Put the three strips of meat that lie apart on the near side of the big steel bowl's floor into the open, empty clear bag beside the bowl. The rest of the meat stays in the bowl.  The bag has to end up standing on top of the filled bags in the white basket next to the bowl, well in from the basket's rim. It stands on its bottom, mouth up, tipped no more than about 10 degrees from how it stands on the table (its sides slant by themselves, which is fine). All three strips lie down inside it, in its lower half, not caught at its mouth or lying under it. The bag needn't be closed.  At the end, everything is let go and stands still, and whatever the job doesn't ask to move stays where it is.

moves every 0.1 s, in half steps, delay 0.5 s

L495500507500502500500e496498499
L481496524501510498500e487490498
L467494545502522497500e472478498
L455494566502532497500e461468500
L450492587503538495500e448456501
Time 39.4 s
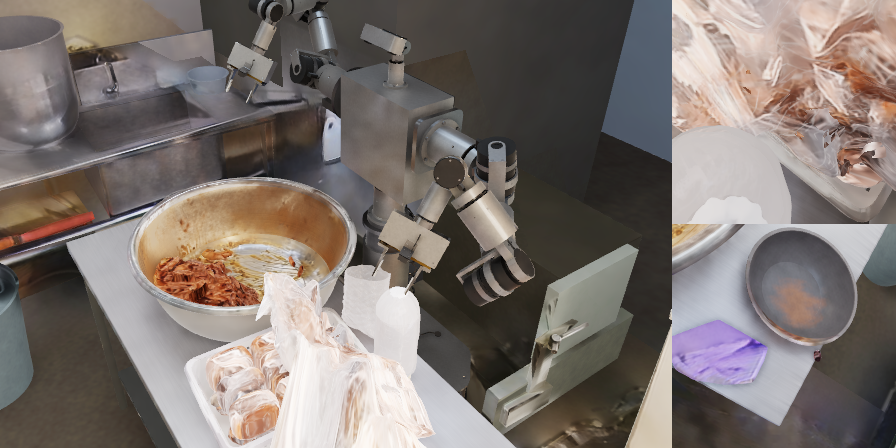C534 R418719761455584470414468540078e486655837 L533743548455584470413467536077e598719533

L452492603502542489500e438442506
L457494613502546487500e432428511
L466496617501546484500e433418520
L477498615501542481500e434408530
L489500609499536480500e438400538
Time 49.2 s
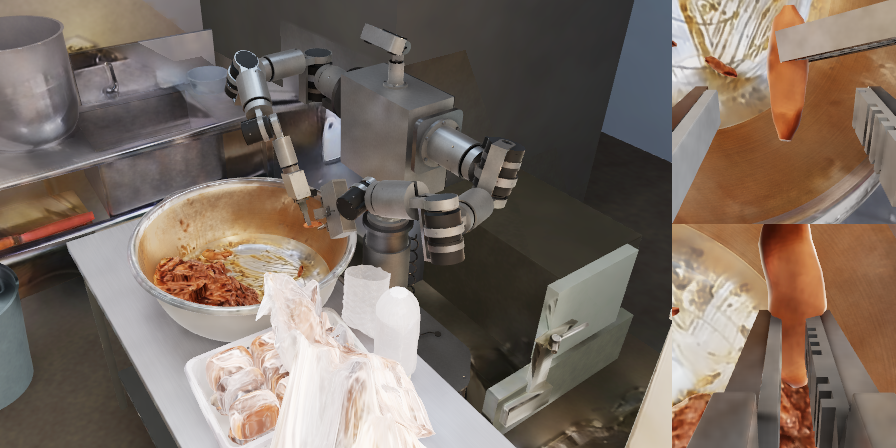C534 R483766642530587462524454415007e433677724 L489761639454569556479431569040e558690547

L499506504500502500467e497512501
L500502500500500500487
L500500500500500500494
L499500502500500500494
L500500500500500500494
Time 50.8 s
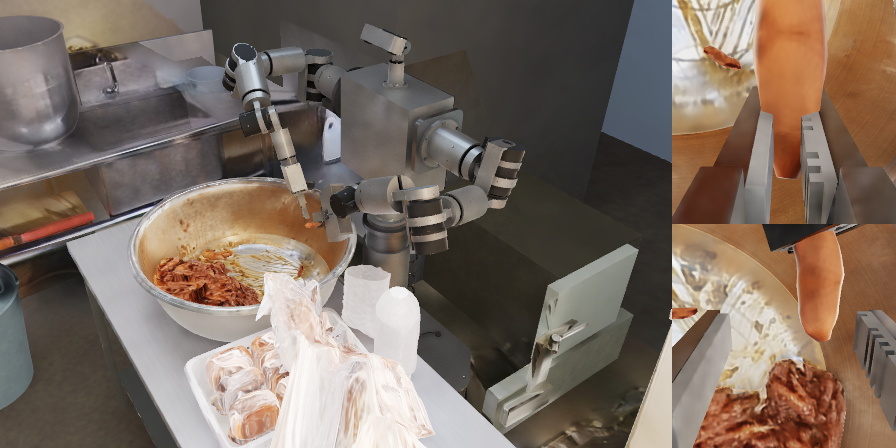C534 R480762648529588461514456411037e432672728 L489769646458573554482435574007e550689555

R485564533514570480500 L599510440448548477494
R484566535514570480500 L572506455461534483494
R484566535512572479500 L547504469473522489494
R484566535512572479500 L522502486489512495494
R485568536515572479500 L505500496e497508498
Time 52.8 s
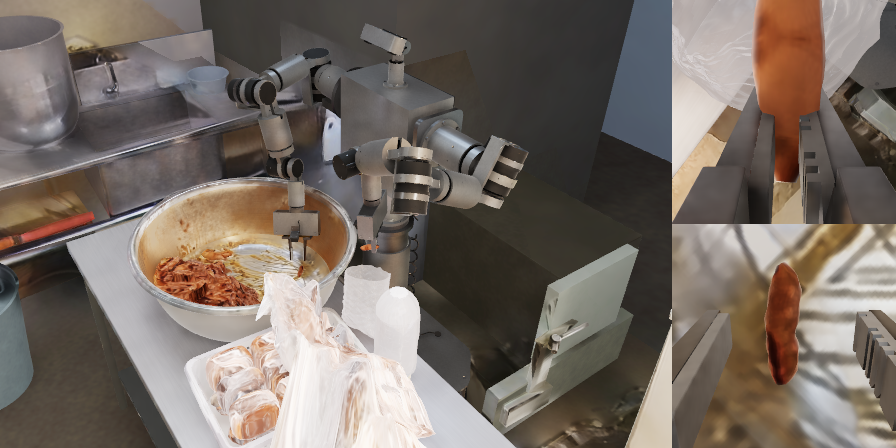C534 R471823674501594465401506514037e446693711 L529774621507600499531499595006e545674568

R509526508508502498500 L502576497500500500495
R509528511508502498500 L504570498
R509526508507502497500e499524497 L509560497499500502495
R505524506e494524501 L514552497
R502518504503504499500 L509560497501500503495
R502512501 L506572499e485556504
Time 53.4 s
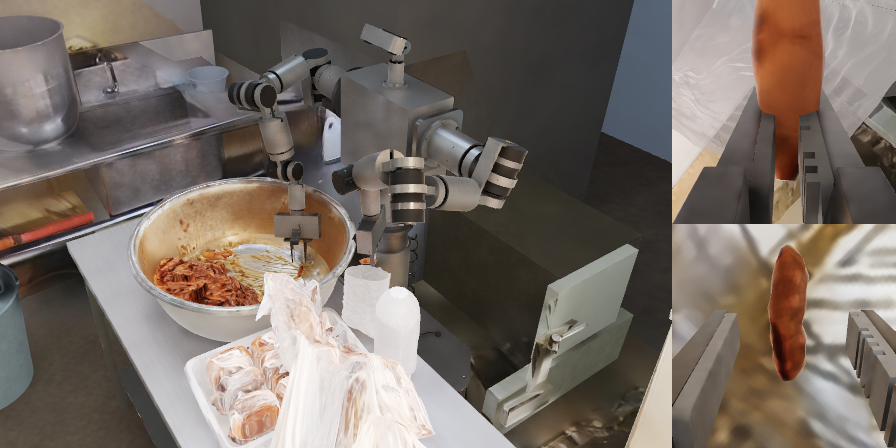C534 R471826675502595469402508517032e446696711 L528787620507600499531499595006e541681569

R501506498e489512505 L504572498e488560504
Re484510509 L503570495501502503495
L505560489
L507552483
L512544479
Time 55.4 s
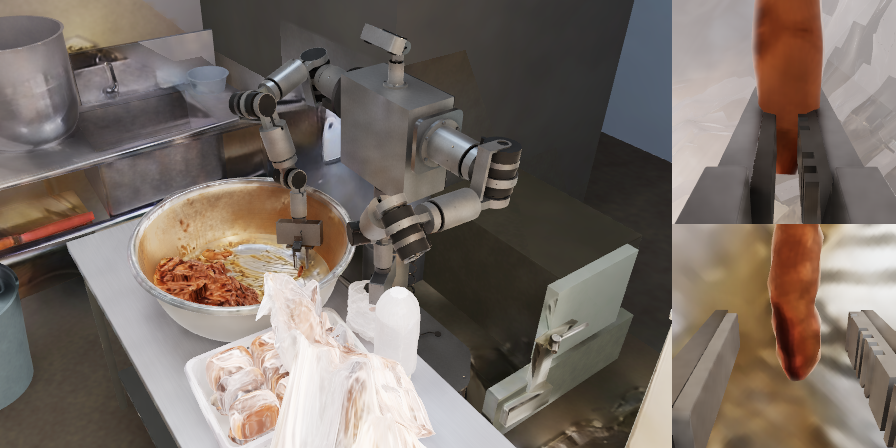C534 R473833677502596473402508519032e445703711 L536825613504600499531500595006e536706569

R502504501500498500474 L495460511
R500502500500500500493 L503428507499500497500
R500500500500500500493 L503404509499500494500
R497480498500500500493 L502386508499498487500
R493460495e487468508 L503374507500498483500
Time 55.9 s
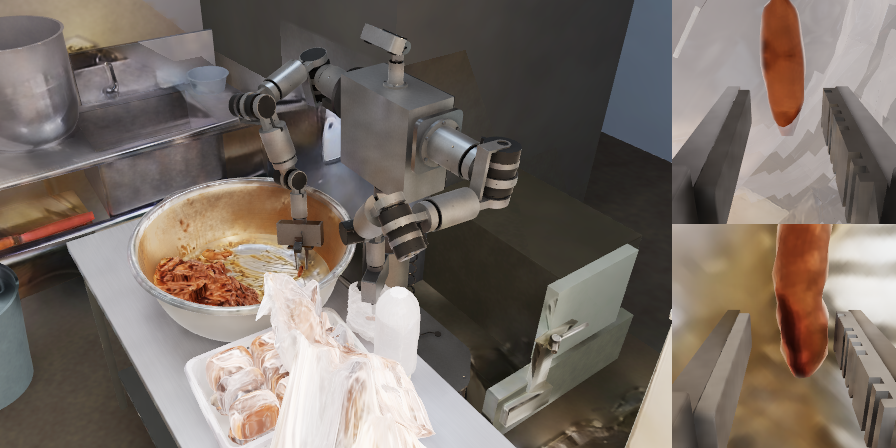C534 R473834677503596473402508518016e445704711 L531824616504600499531500595021e535705571

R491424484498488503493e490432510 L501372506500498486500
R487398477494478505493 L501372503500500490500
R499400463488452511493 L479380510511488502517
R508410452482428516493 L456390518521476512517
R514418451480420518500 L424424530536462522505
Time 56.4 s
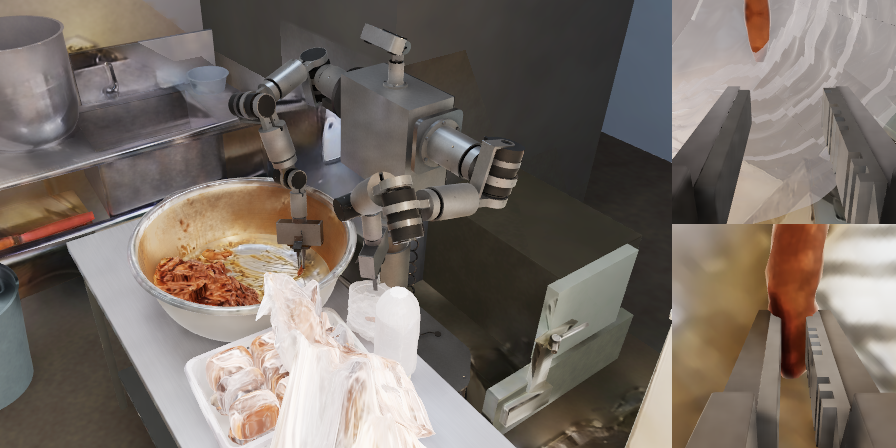C534 R473832677503596473402508517007e445702711 L532801619512599499532497595021e538691569

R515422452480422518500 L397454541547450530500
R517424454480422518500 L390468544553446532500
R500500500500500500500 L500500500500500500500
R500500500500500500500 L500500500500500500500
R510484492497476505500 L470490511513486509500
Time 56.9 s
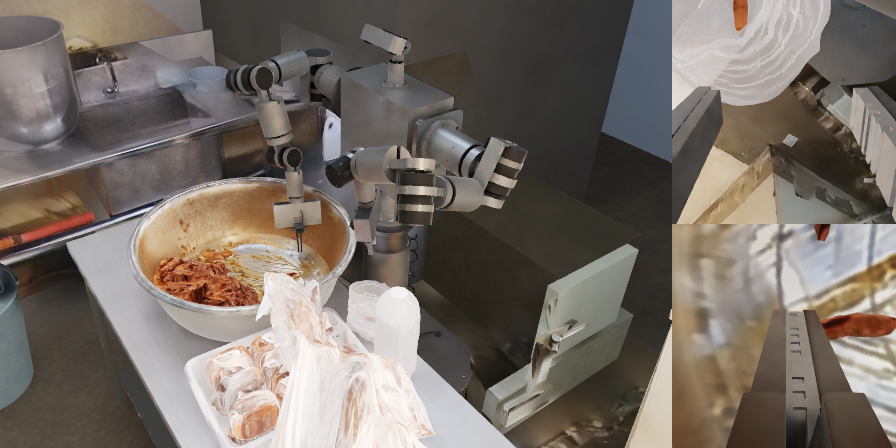C534 R473808669507594465404498474000e444683715 L525770623510599512520486597038e547677562

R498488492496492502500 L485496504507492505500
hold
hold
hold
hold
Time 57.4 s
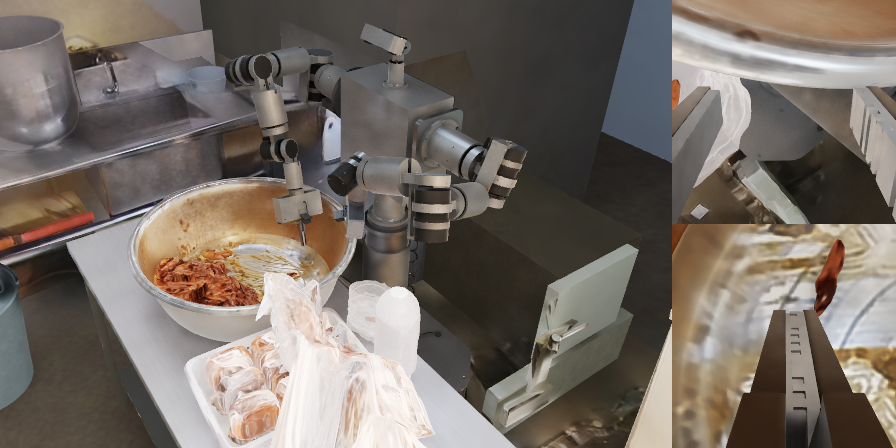C534 R476799663513591461420487442000e443677718 L511766629491594534500466594039e554681553

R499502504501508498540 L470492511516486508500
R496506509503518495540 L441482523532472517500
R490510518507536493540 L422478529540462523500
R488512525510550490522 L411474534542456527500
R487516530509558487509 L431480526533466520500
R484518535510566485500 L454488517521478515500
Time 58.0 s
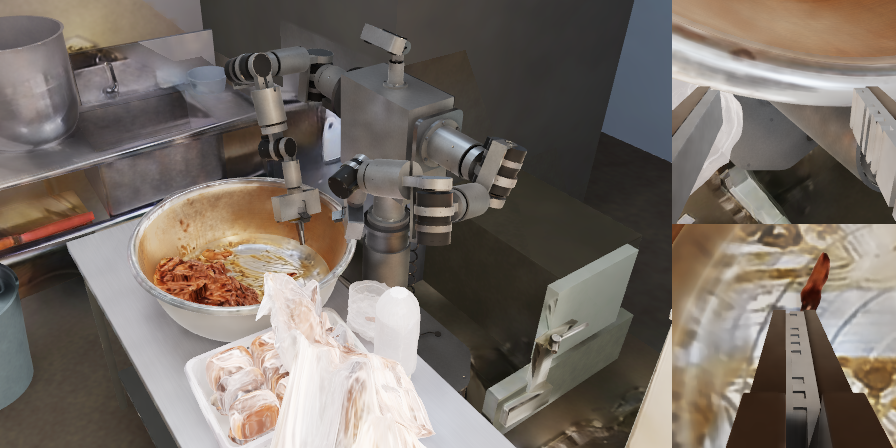C534 R476798662513591460420486442008e443676718 L509765630488592537497463593039e555683551

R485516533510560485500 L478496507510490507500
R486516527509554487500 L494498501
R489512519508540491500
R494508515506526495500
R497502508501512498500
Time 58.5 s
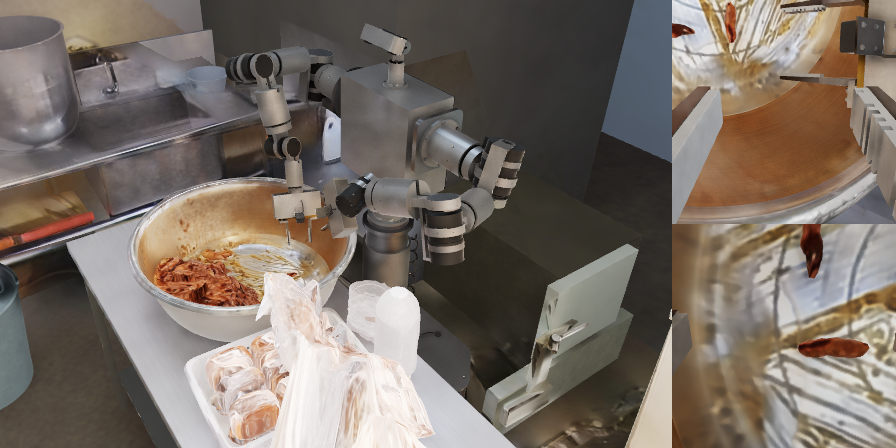C534 R473801668506593463402498480061e444676717 L490759637457572555480433572039e560690546

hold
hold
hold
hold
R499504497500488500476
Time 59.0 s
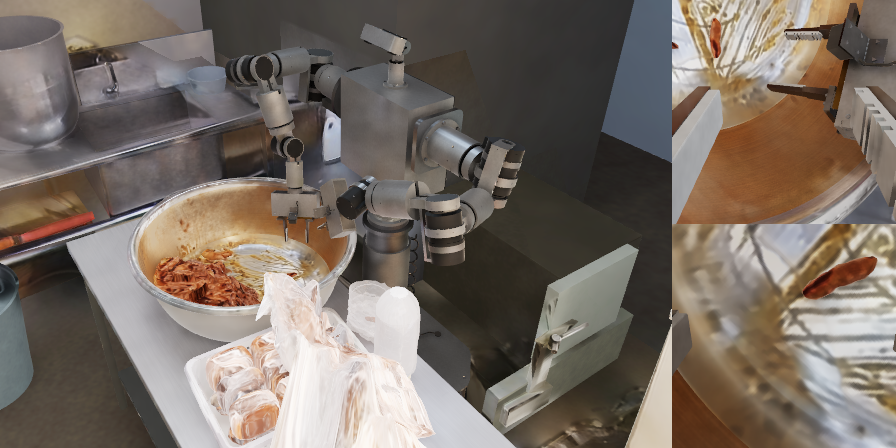C534 R470804674501595468402507518061e444677717 L489759638454569555480431570039e559690546

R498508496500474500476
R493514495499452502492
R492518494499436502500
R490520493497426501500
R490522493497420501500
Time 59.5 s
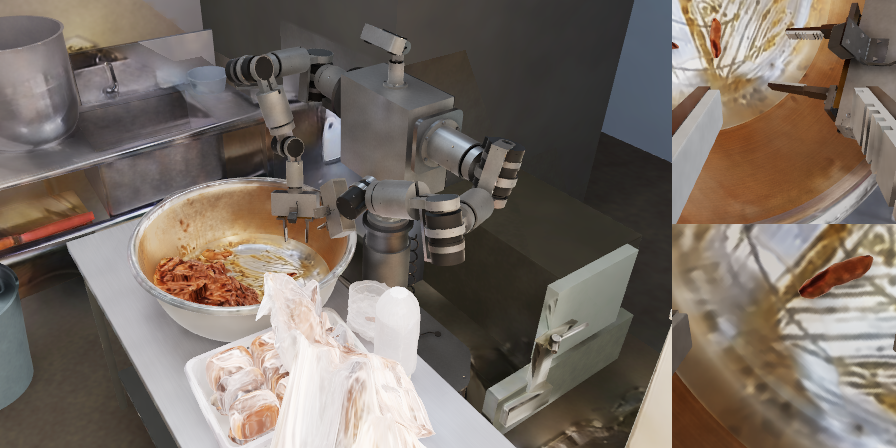C534 R470804674501595468402507517053e443677717 L489759638454569555480431570039e559690546

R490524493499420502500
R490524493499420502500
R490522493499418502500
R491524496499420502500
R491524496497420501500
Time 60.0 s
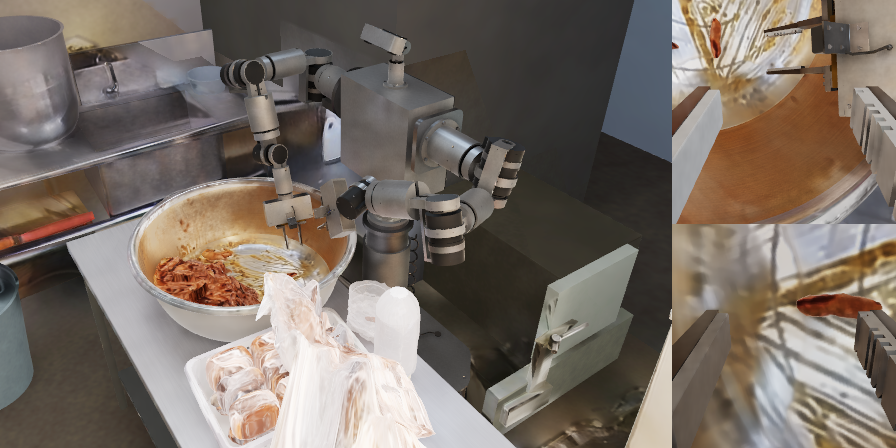C534 R468809672517594472408505462038e437683720 L489759638454569555480431570039e559690546

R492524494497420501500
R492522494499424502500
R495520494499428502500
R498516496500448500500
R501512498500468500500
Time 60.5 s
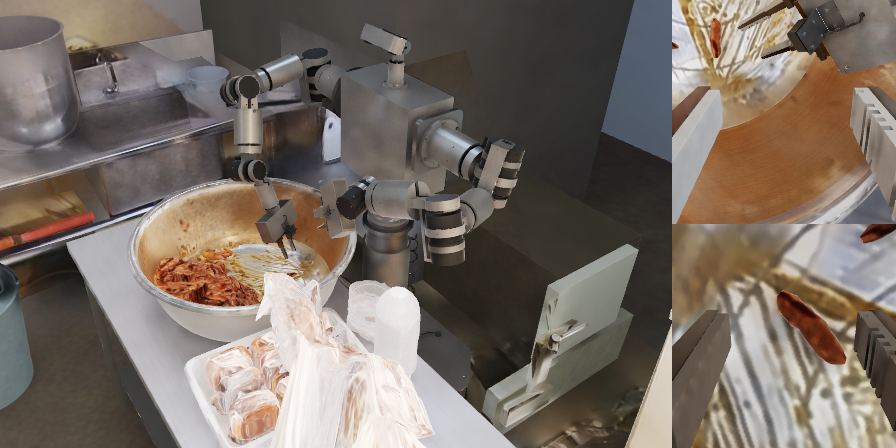C534 R465815670531595489461502408038e433695720 L489759638454569555480431570039e559690546

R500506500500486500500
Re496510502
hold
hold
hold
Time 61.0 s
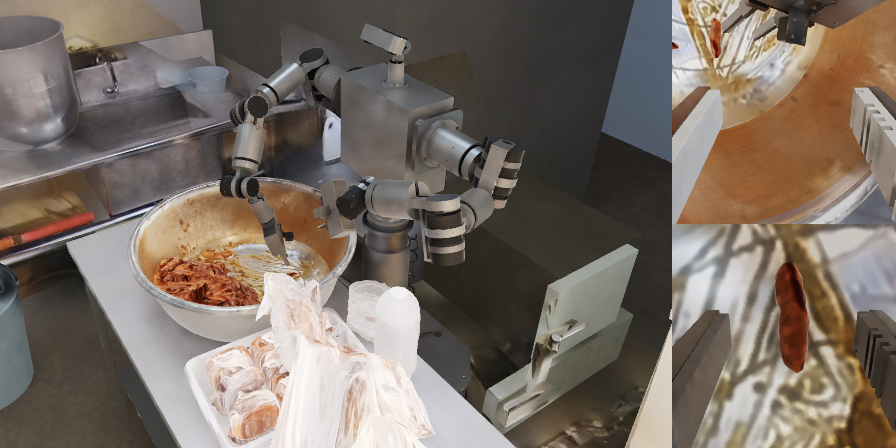C534 R462819668531595507520500402037e439708714 L489759638454570555480431570039e559690546

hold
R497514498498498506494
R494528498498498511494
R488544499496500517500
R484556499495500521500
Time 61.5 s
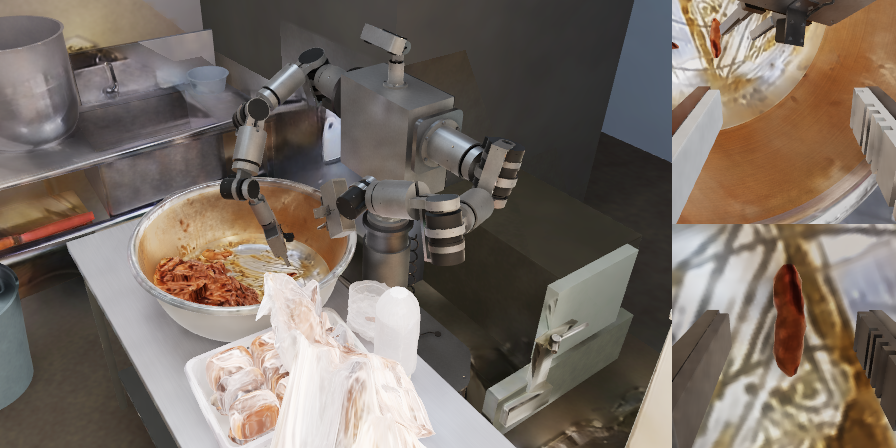C534 R463820668531595508524500403037e440710714 L489759638454570555480431570039e559690546

R489548498495498514500
R498536499498498506500
R500518500
R500504500
hold
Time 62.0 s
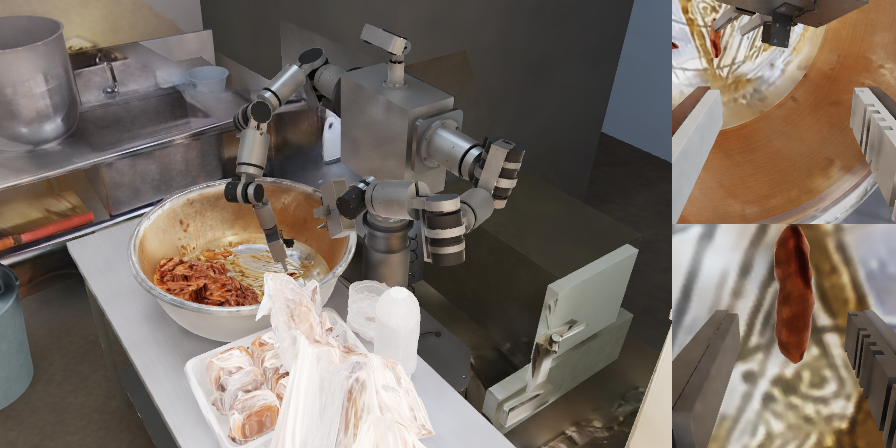C534 R460827668522597506524500403032e442712713 L489759638454570555480431570039e559690546

hold
hold
R501504498500500500493
R501508496498500499493
R499506497498500499472
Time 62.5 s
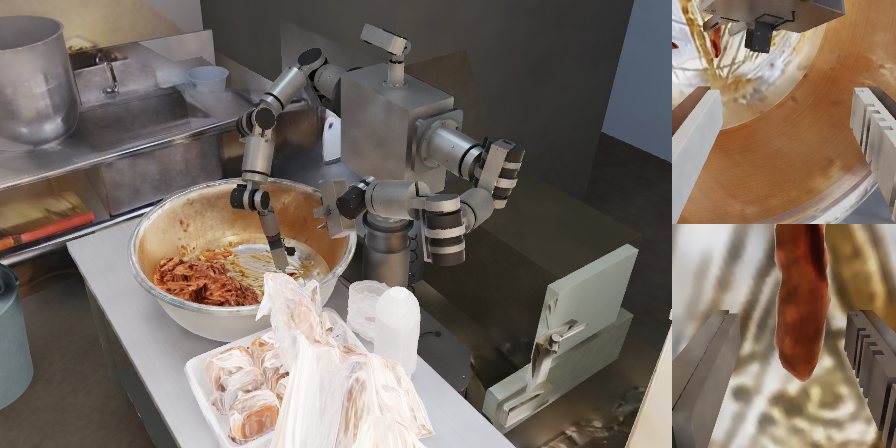C534 R460833668517598505525501403032e444716712 L489759638454570555480431570039e559690546

R500504500500500500474
R500502500500500500493
R500500500500500500493
R497480498500500500493
R493460495
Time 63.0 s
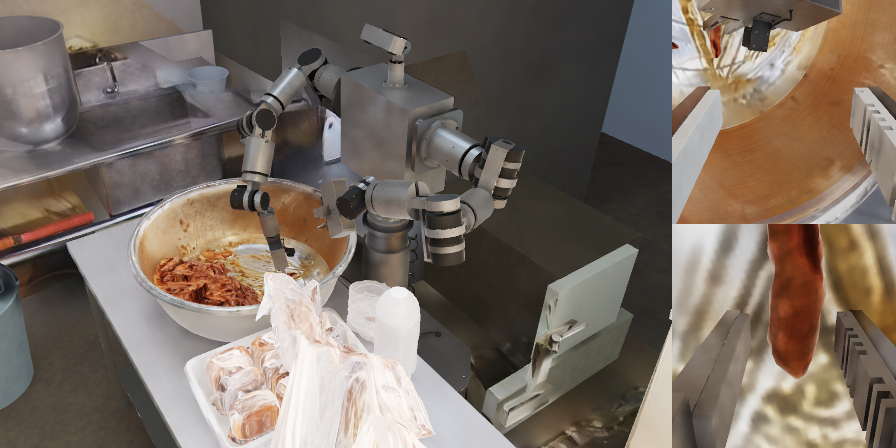C534 R460834668517598504525500403017e445717712 L489759638454569555480431570039e559690546

R493424488497500501493
R498398482494500498493
R516386465483500496493
R536384454477500494493
R547384449473498494493
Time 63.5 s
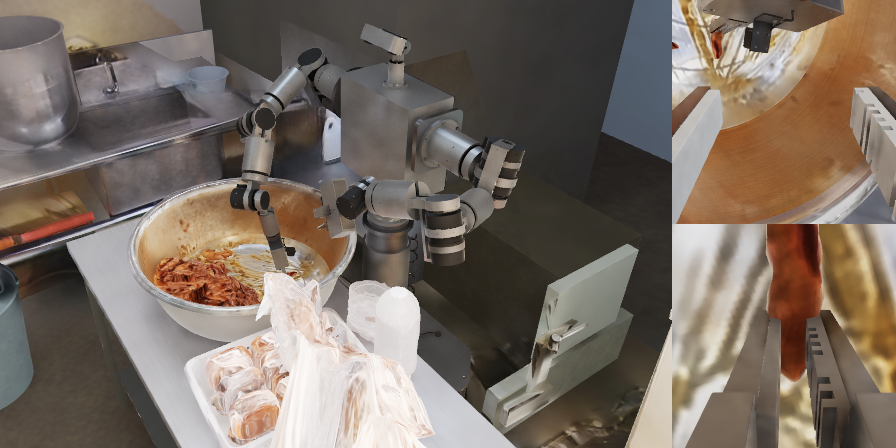C534 R460832667517598504525500403008e444714712 L489759638454569555480431570039e559690546

R551388450473498494493e482426529
R551388450473498494493e487436530
R551388450471496492493
R547394452473498494493
R545400456475500495493
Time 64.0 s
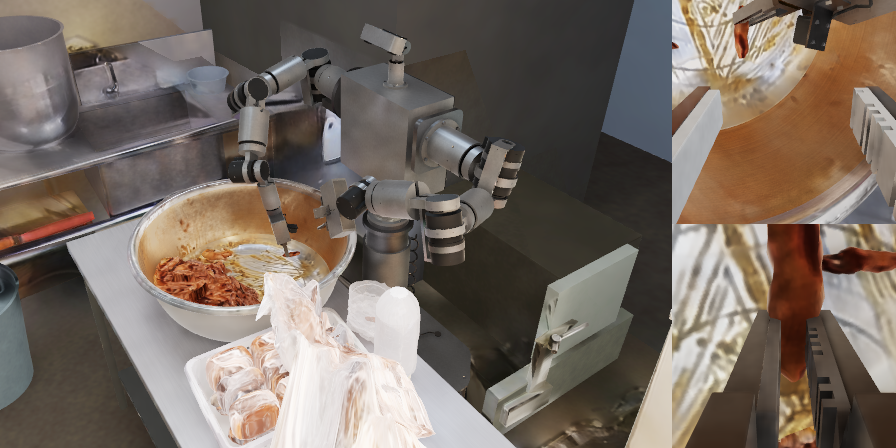C534 R465805660521597492526487404008e440692715 L489759638454569555480431570039e559690546

R534426468482500495493
R522452479488498497493
R510478490
R502494497
hold
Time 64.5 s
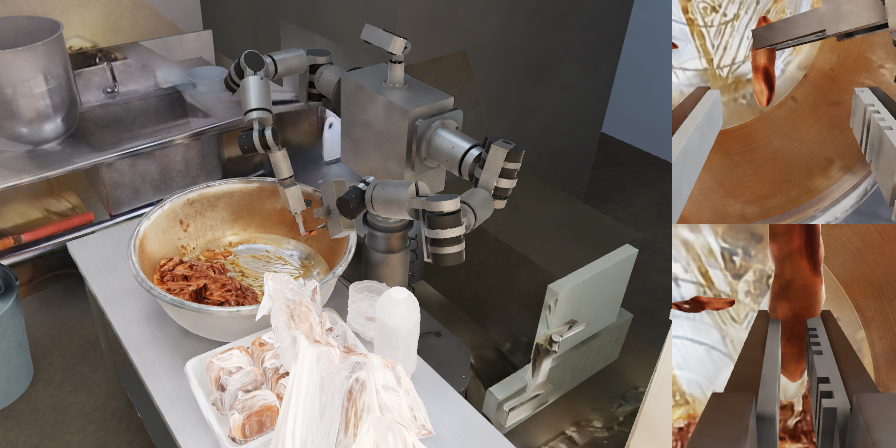C534 R479776647528591469526462411007e438676721 L489759638454569555480431570039e559690546

hold
L507512512
L510522524
L506532533499502502493
L501538537499502502493
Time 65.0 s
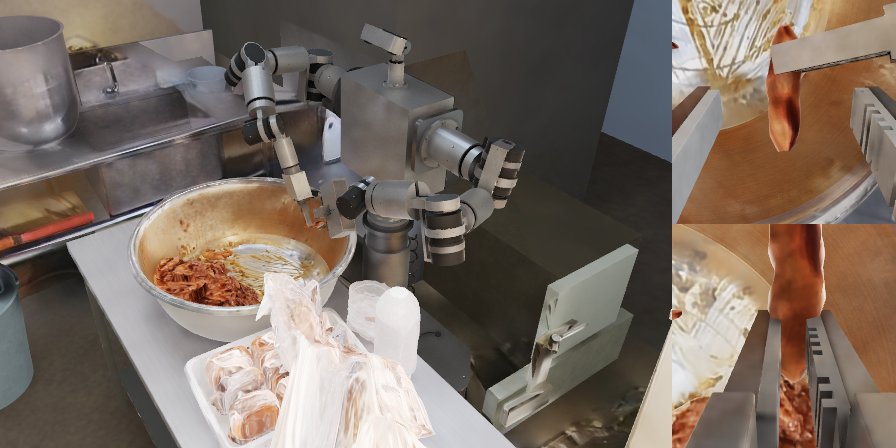C534 R483767643530588462525454415007e438671723 L489759638454569555480431570039e559690547

L495534533
L489528527
L493516514500500500467
L497506505500500500467
L499502502500500500488
L500500500500500500492
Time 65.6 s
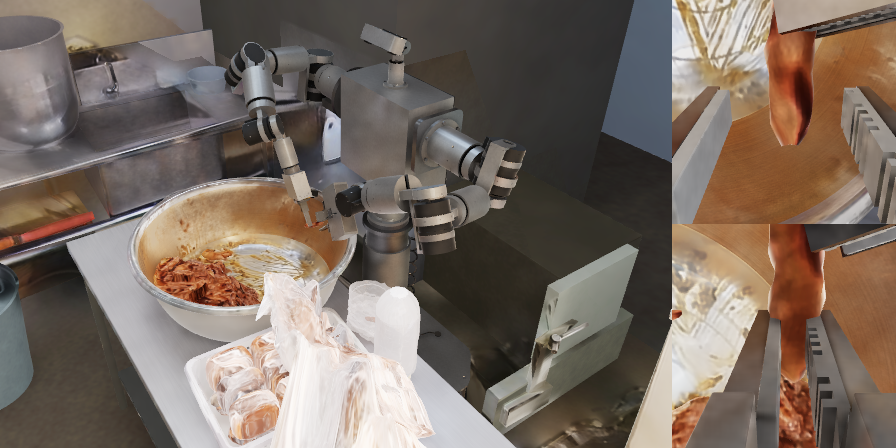C534 R483767643530588462525454415007e438671723 L490766644454569555479431569033e553687552

L500500500500500500492
L500500500500500500492
R500498500500500500530
R499498502500500500530
R493480510500502500515
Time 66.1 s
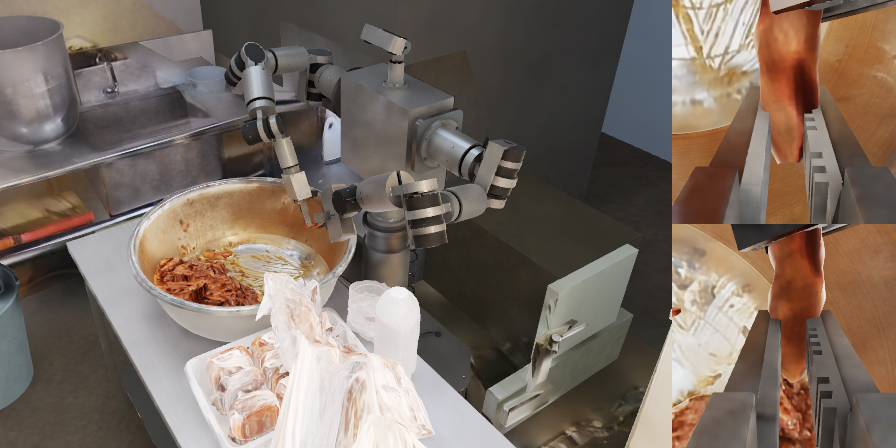C534 R483767643530588462525454415007e438671723 L488769647454569555480431570008e549686556

R487464515
R475478519507524493500 L518502488490506493492
R467500523515550486500 L536504479482514488492
R470536516520566482500 L569506460468524476492
R475566505522574479500 L596510444455536470492
R479578505521574476500 L610508435449540465492
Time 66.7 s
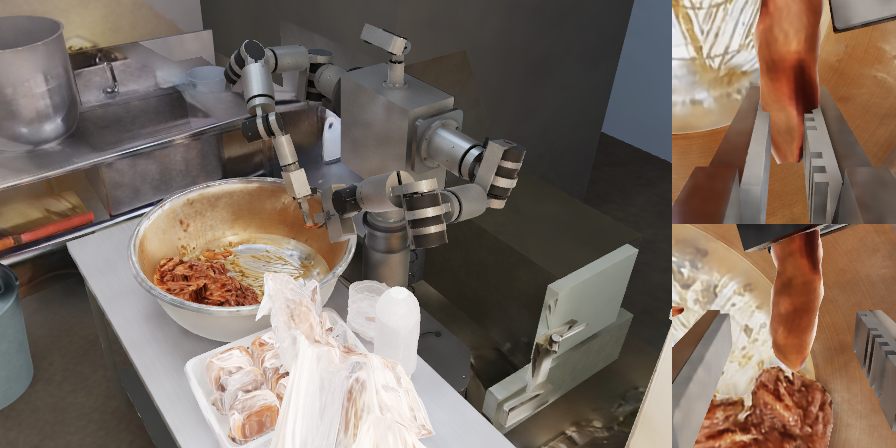C534 R482765644530588462525454415037e438669725 L488769647454569556480431570008e549686556

R479576505520574477500 L615510431444542462492
R478576504522576479500 L609508432445542463492
R479578505523576477500 L603506435449540465493
R482590505523574477500 L574506451464530475493
R485600504523574477500 L549504468475520483493
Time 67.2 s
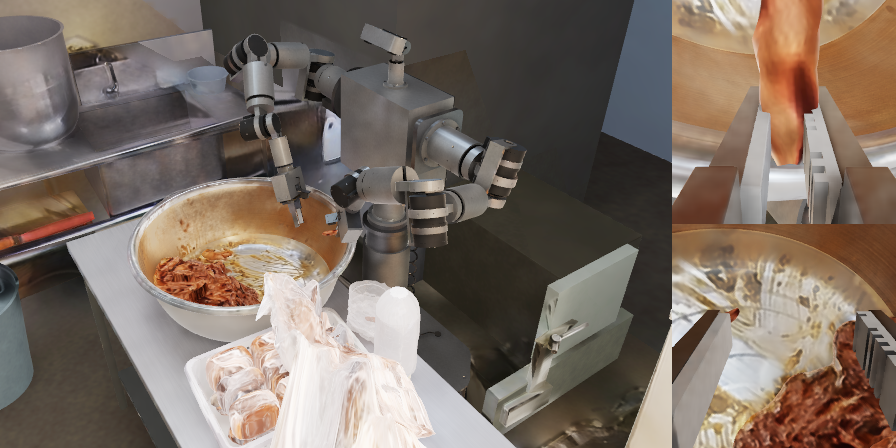C534 R475772648523590462469470410037e441666725 L506772637481590539488458590008e551684556

R499608504516552484500 L525502485488510492493
R511614502508530491500e498596474 L507500497
R513588502503514495500e494580484
R513558502
R507526500
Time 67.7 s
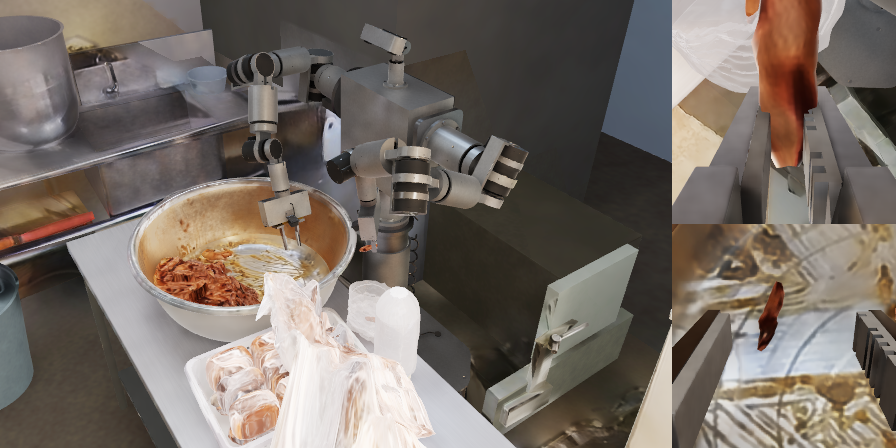C534 R469794649517593467412499452037e445677716 L530773621515599499515499599008e544673569

R504508501
hold
hold
R499506502500500500495 L500516500
R501514503500500500495 L500534500
